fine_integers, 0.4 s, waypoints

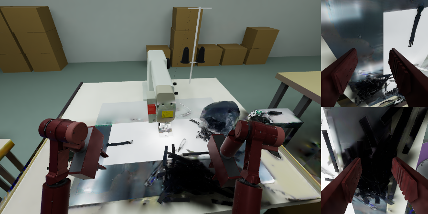R 486 -229 101, 16 0 -99, -98 -8 -16, 41. L 515 224 130, 30 -18 -94, 95 1 30, 41. Base. Camera 139 0 688, 81 -1 -59, -1 -100 1
48564,-22902,10137,-22240,20537,-1891,4087,51475,22423,13035,19969,19551,1323,4126,0,0,0

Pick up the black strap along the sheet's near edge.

48558,-22920,10132,-22237,20545,-1889,4006,51479,22418,13038,19934,19561,1326,4028,2047,96,-39
